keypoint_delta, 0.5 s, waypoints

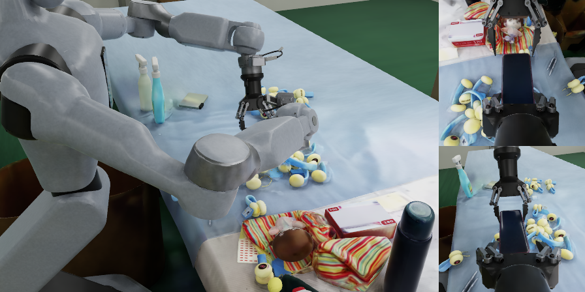R 134 679 1091, -9 65 76, 99 2 10, 89. L 112 705 1181, 8 89 -45, -98 0 -18, 74. Camera 854, 0 53 85, 100 0 0

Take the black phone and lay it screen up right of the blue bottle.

R470489465578497543565526425 L347536576575499490510501541
